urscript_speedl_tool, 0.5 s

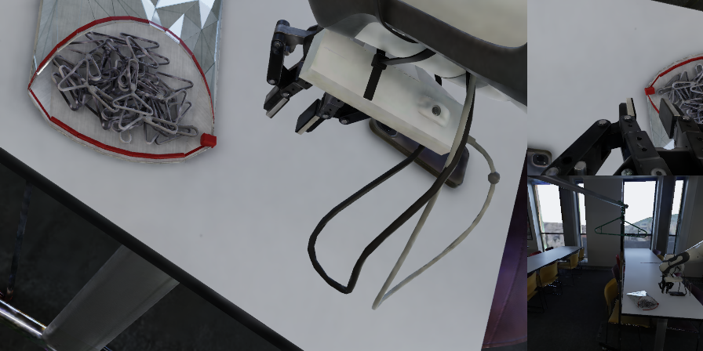R 320 540 428, 0 100 -1, -97 0 23, 31. Camera 696, 41 76 50, 88 -47 0

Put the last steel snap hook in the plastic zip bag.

speedl(in_tool([-0.001, 0.000, 0.000, 0.00, 0.00, 0.00]), a=5)
rq_move(167)
